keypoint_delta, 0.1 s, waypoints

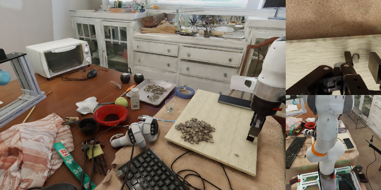R 393 440 451, 0 100 -1, -60 0 -80, 27. Camera 501, 0 51 86, 100 0 0

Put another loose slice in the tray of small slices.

R501507503498499499503500506
